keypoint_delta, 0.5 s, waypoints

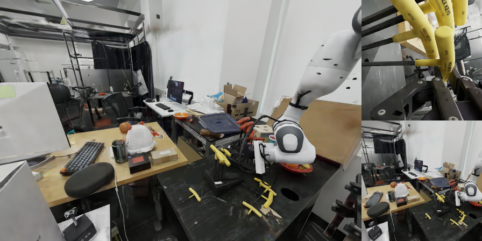R 250 408 614, -83 28 49, -4 -90 44, 17. Camera 569, 0 36 93, 100 -1 0

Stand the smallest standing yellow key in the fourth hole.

R501502499498485506500515492
